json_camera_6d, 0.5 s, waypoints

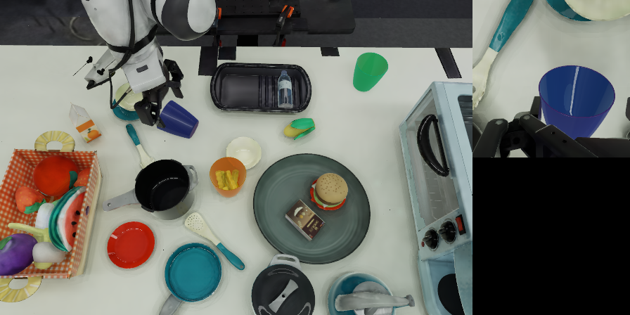R -156 -109 839, 17 49 85, 40 -83 39, 87. Camera 749, 0 -45 -89
{"arm": {"position": [-0.156, -0.109, 0.839], "rotation": [-0.899, -0.277, 0.340, 0.404, -0.826, 0.394], "gripper": 0.087}}

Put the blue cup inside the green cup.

{"arm": {"position": [-0.159, -0.089, 0.853], "rotation": [-0.910, -0.255, 0.328, 0.381, -0.825, 0.417], "gripper": 0.087}}
